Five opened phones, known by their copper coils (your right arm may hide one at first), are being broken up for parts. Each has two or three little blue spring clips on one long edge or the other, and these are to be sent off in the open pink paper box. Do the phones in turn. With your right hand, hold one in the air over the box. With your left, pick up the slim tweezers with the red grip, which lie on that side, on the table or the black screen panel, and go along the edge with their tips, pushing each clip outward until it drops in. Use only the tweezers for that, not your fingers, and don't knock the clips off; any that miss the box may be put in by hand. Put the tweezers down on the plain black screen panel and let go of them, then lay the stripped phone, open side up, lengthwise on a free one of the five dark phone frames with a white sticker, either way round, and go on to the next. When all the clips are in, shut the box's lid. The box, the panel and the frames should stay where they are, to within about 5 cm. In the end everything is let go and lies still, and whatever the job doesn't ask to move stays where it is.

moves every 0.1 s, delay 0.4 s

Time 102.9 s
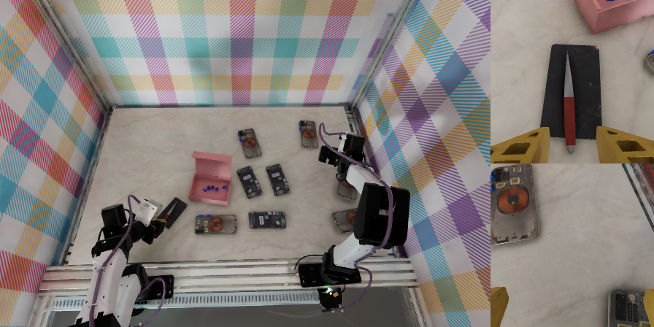C559 R588719398512571569598501481092 L426729331534572561588499452031

R480508524497495500500
R480511521497495500500
R483514520496495500500
R482515524497495499500
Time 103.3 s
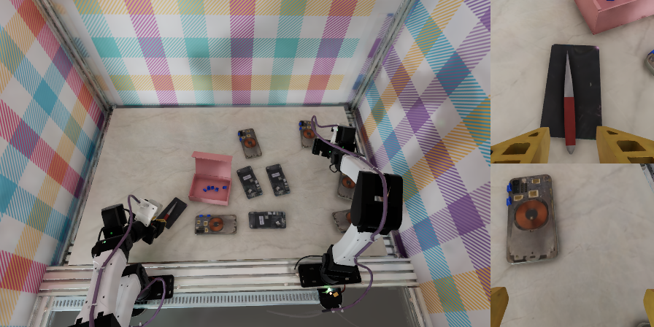C559 R583719408509570570599502486092 L426729331534572561588499452031

R481514521497494499500
R484512514497495499500
R487511512497496499500
R489511510497496499500
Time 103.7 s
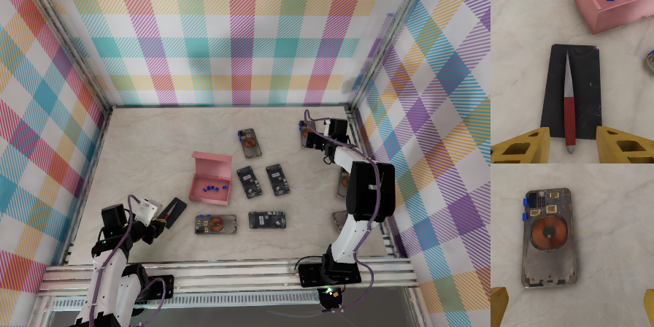C559 R579722416506570571599502490092 L426729331534572561588499452031

R490513508497496499500
R490514506497496499500
R490513506497496499500
R489511507498495499500
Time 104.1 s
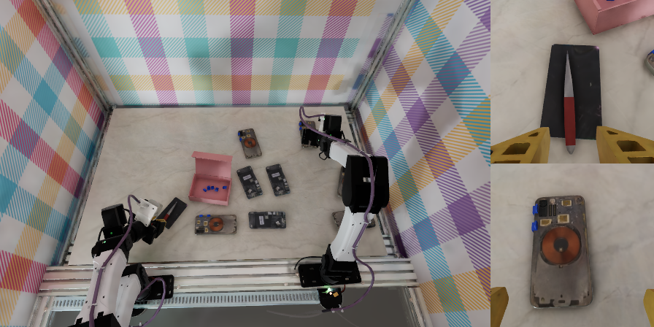C559 R576723421504570571600502492092 L426729331534572561588499452031

R489510508498495499500
R489509506498495499500
R490507505498495499500
R491506503498496499500
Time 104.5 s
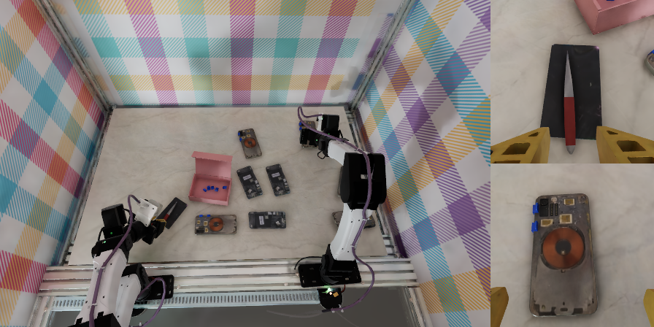C559 R575726422504571570600502493092 L426729331534572561588499452031

R491506502498496499500
R491506501498496499500
R491507501498496499500
R493507500498496499500
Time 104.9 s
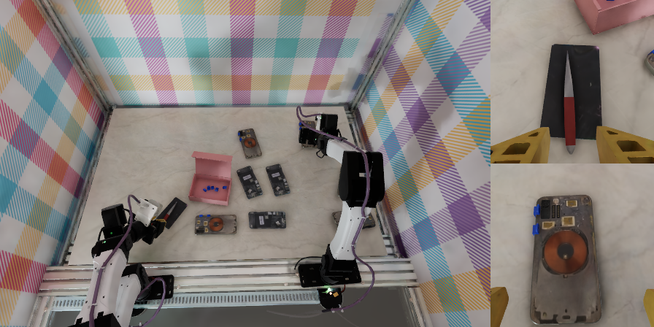C559 R575727424504571570600502493092 L426729331534572561588499452031

R496505499498497500500
R498502499
hold
hold
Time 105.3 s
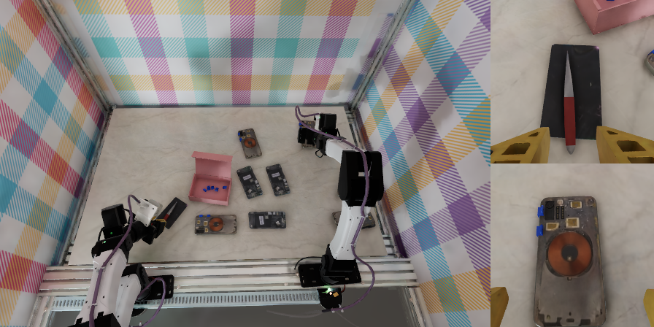C559 R573728424503572570600501495092 L426729331534572561588499452031

hold
hold
hold
hold
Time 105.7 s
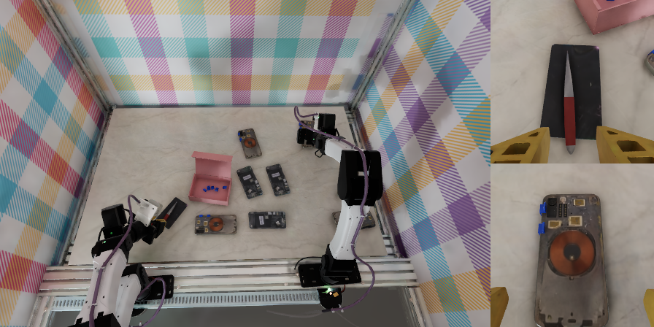C559 R573728424503572569600500496092 L426729331534572561588499452031

hold
hold
hold
R500509504
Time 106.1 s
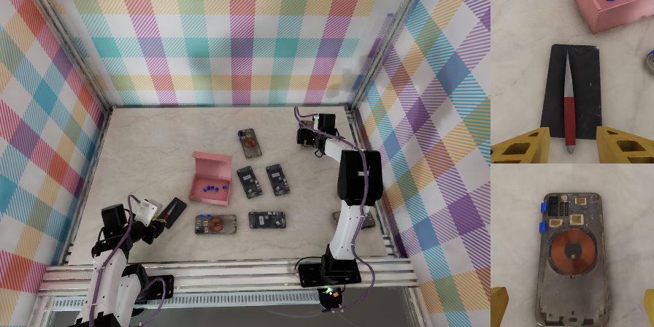C559 R573728424502573569600500497092 L426729331534572561588499452031

R499516508
R499515508
R499513509
R498506511505500500500
R498504513506500500500
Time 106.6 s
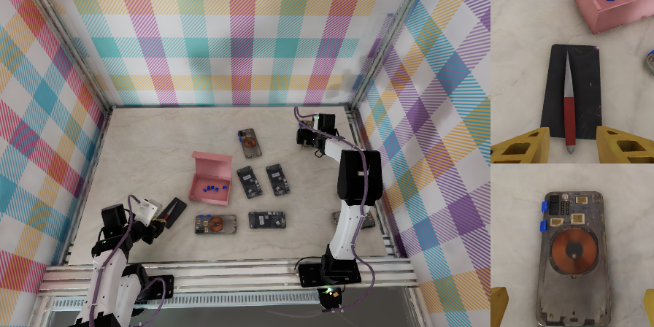C559 R572730424502573568600501497092 L426729331534572561588499452031

R498503513506500500500
R498502511505500500500
R498500510505500500500
R498499510506500500500
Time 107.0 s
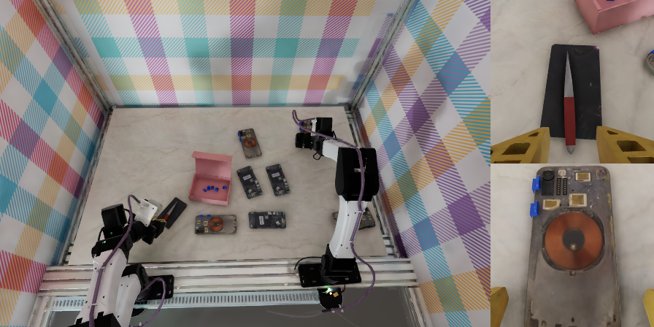C559 R572737425502576565600501497092 L426729331534572561588499452031

R498500510506500500500
R498501509505500500500
R498501507504500500500
R498501505503500500500
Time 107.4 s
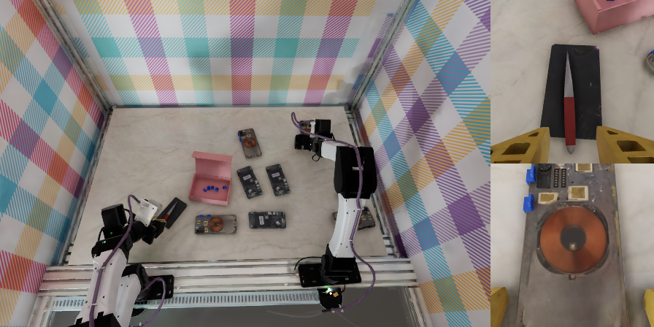C559 R572740425502576565600501497092 L426729331534572561588499452031

R498501504
R498501503
R498501503
R498501502
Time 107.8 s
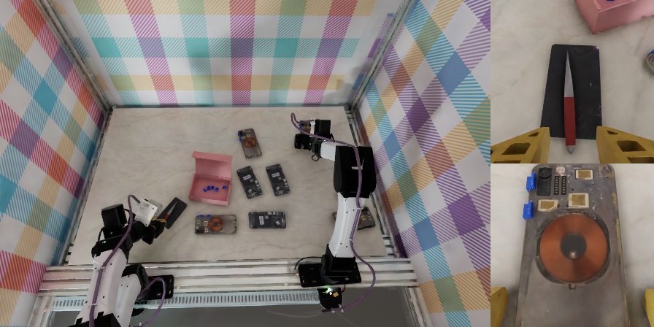C559 R572741427502574567600501497092 L426729331534572561588499452031

R498501501
R498501500
hold
hold
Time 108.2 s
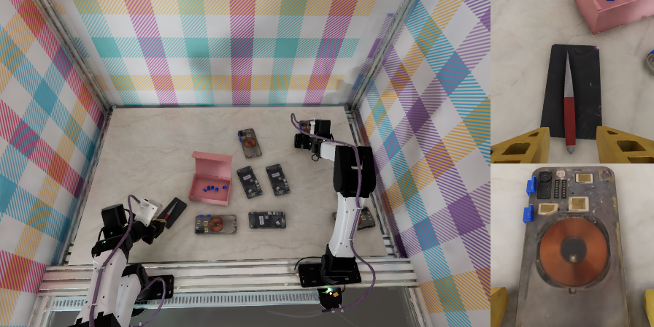C559 R572741427502573569600501497092 L426729331534572561588499452031

hold
hold
hold
R501501498
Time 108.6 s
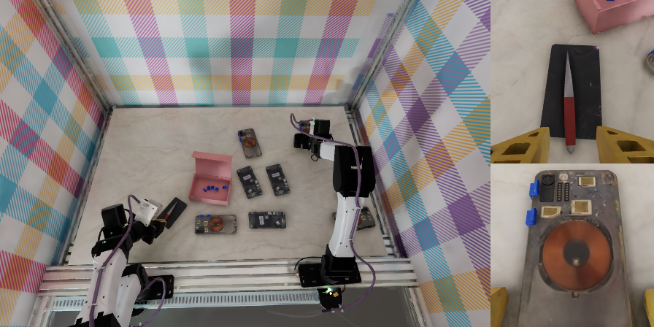C559 R572741428501572569600501497092 L426729331534572561588499452031

R501501498
hold
hold
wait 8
R500501499499500500462
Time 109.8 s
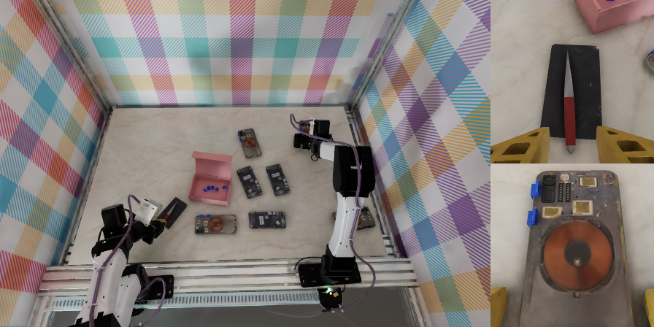C559 R572741428501572569600501498092 L426729331534572561588499452031

R500501499499500500462
R500501499499500500480
R500501498499500500483
R500501498499500500483
R500501498499500500483
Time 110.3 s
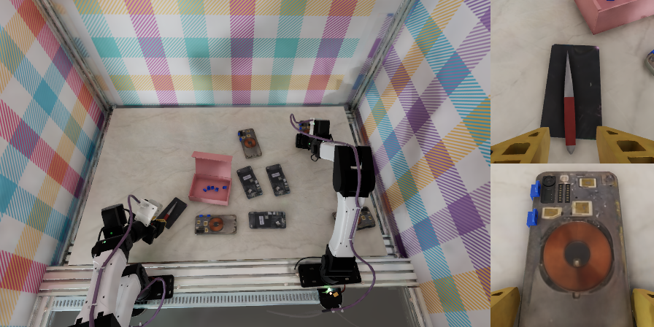C559 R572740428502572570600500497072 L426729331534572561588499452031

hold
R500501498
R500501498
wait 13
R500495499502500500490
R500489500505500500490
R499476499508500499490
R499462502511500499490
R492451499512495498490
R485441498512491497490
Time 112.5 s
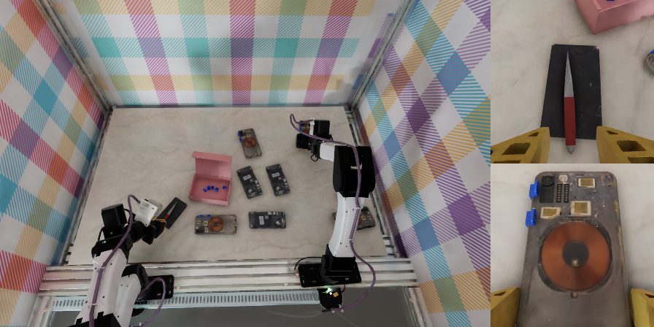C559 R572740427502572569600501497072 L426729331534572561588499452031

R481432500514488496490
R474431500517484495490
R470432500520481495490
R469436500521481496490
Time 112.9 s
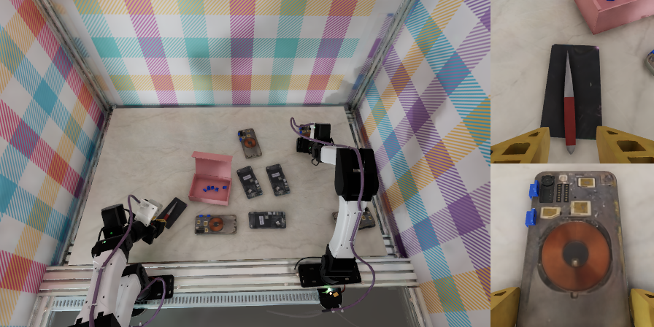C559 R571740419501575567600500498072 L426729331534572561588499452031

R468440499521479496490
R468442499522478497490
R471443502523480497490
R470443501524479498490
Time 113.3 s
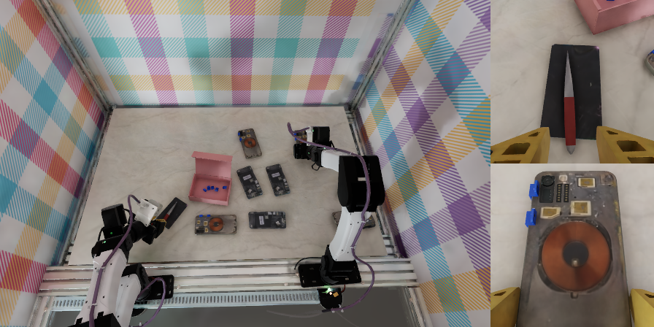C559 R565735410496577564599496511072 L426729331534572561588499452031

R469443500525478498490
R471443504525480499490
R469442505526479500490
R468442503527478500490
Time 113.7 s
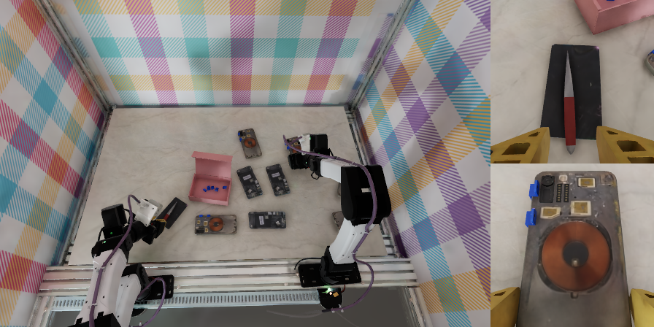C559 R558733399487578562596494528072 L426729331534572561588499452031

R471445505526479501490
R469445503527478501490
R468446502528478501490
R470447503527480502490
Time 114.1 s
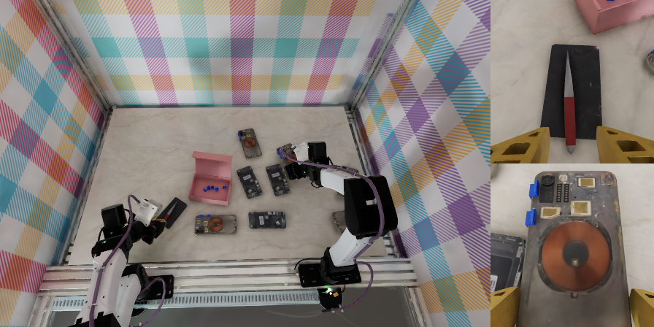C559 R551731387477577559588491547072 L426729331534572561588499452031

R467447501528479502490
R466446501528478502490
R468448502527479503490
R465448499527479503490
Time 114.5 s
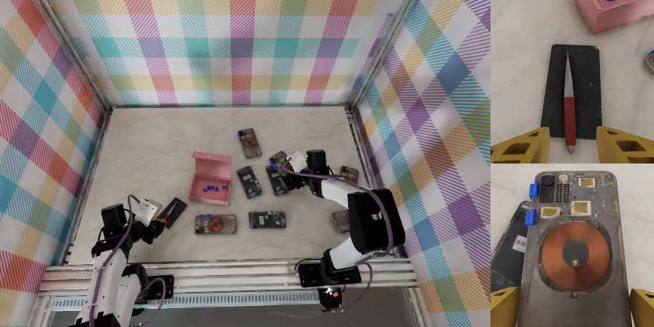C559 R545730376468576556578487561072 L426729331534572561588499452031

R464450496526479503490
R465453494524480504490
R463454492523480504490
R462455491522480504490
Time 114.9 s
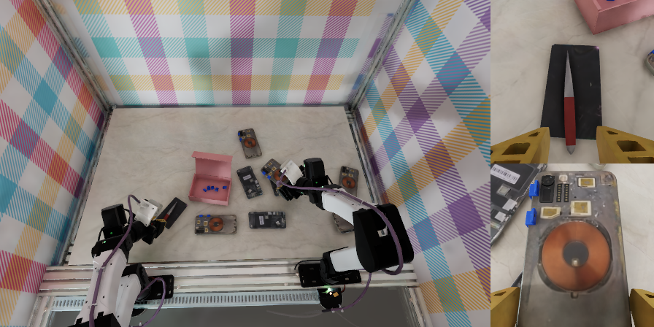C559 R540728368461574555567482572072 L426729331534572561588499452031

R460456487522480504490
R458457489521481504490
R456458491520483505490
R455458493520485505490
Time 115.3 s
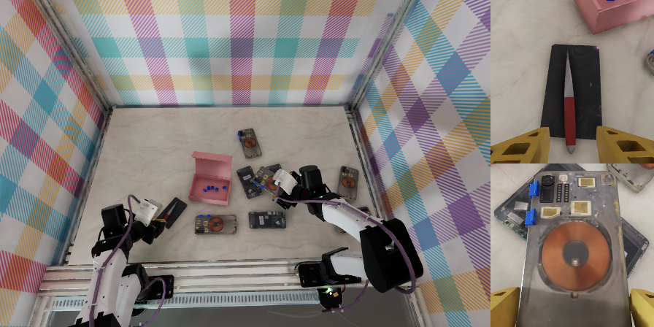C559 R531725358452571551551475582072 L426729331534572561588499452031

R466459504519491506490
R463458513519493507490
R456457520519494507490
R445455521519492508490
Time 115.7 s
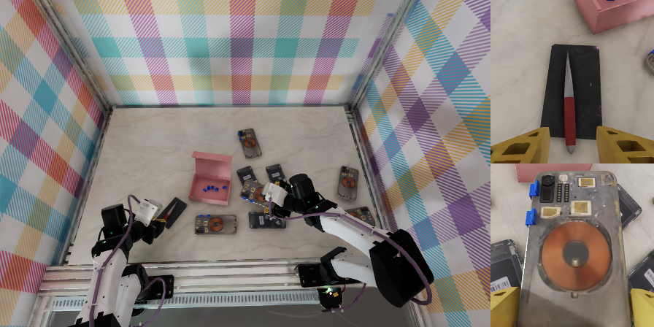C559 R520724346443571543532471590072 L426729331534572561588499452031

R450451526519494510490
R462446532520498513490
R471445535520501515490
R460447540519499515490
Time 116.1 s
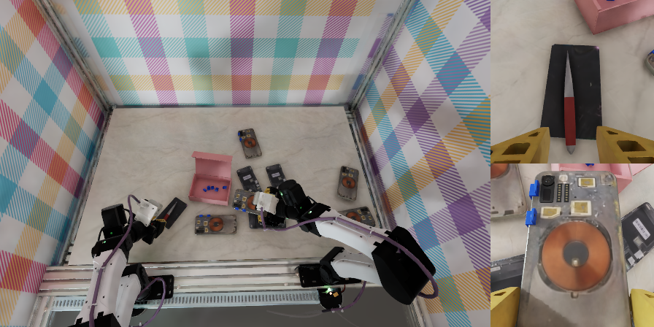C559 R513726341444574537520469593072 L426729331534572561588499452031

R459447539519498515490
R461446538519498515490
R467444533520499516490
R457445539520497516490
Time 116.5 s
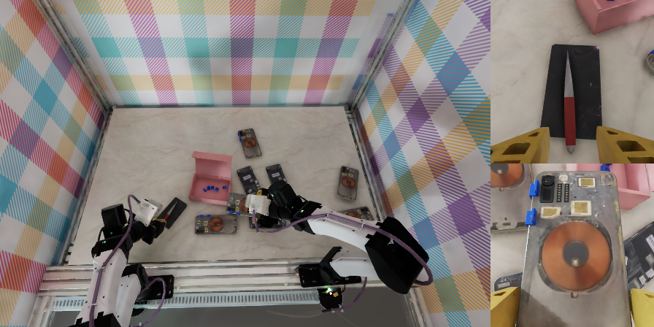C559 R510726341444575536517468593072 L426729331534572561588499452031

R457445539519497516490
R459445538519498516490
R466445532519499517490
R456446537519497516490
